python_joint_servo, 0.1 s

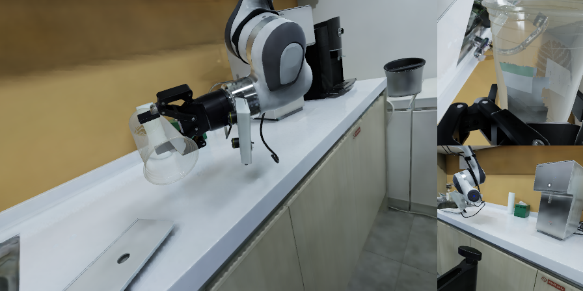R joints 7 13 3 -133 120 112 -91, 583 285 177, 46 89 -6, -39 26 88, 75. Camera 193 442 254, 74 -59 -31, -67 -70 -26
arm.servo_j([0.116, 0.226, 0.050, -2.327, 2.095, 1.956, -1.585])
arm.gripper.move(0.075)

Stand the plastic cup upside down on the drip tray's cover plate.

arm.servo_j([0.162, 0.317, 0.062, -2.232, 2.012, 1.888, -1.942])
